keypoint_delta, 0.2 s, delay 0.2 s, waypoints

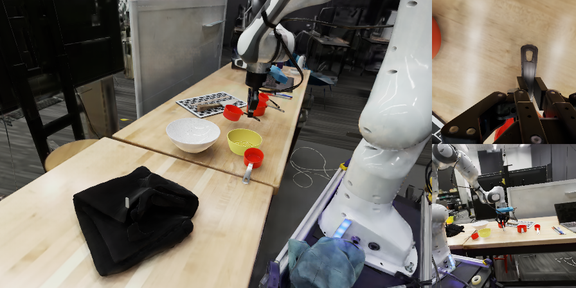R 169 406 903, 1 100 0, -2 0 -100, 16. Camera 469, 4 53 85, 100 -8 0

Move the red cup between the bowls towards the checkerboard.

R553504534502500484493500517
